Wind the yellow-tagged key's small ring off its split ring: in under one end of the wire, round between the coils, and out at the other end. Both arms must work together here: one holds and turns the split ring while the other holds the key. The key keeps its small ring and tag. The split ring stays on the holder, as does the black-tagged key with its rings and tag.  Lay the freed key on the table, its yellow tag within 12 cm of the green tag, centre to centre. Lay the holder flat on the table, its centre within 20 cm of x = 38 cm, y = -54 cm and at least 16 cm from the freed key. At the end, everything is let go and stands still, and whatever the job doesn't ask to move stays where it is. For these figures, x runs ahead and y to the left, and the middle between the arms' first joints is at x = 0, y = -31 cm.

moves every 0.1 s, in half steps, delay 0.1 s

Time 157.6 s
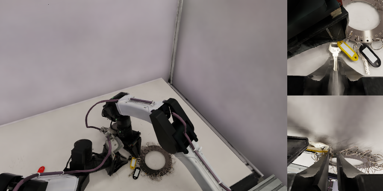C542 R494681355509596474551518584015 L485678350580533550554498416006

R490494502486496518500
R490494502493496512494
R490496502494496511494
R490494502494498511492
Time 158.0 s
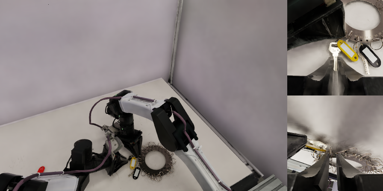C542 R494681355506595470550523584009 L485678350580533550554498416006

R490494502495498509494
R492496502495498509495
R493496505499500506495
R494496503500500504495
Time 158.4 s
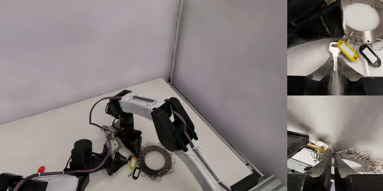C542 R494681355504595468548526584006 L485678350580533550554498416006

R494496503501500503495
R495496504501500503504
R497498501
hold
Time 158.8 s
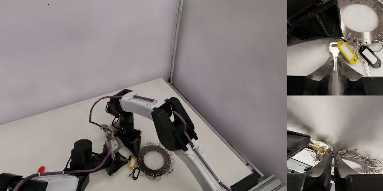C542 R493681355502595468547527584006 L485678350580533550554498416006

hold
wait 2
R494500508510502507500
R485504515517502516500
R483500518526504527500 L500498500
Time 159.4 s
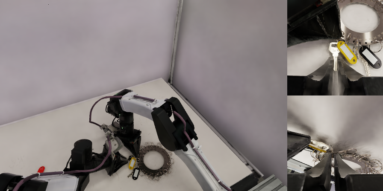C542 R493681355501595468547527584006 L485678350580533550554498416006

R480496521535506537500 L498500499
R479492523538508543500
R476490528542510545500 L496500498
R474486532544510546500 L497498496
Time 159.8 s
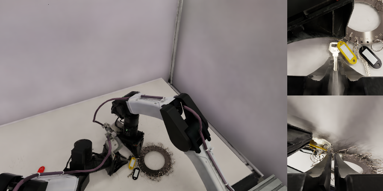C542 R494680354487597480544524586006 L485678350580533550554498416006

R472484531544512546500 L497500496
R472480531544512546500 L498500495
R471478532544512549500 L499500493
R471476532544512549500 L499500493
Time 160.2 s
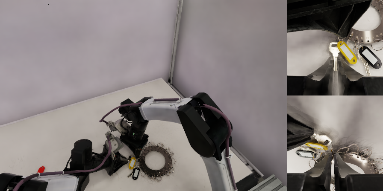C542 R494680354470595495544518588006 L485678350580533550554498416006

R471474532543512550500 L498500492
R471472534543512550500 L498498495
R472470535545512551500 L497494496
R472468535545512551500 L498492499
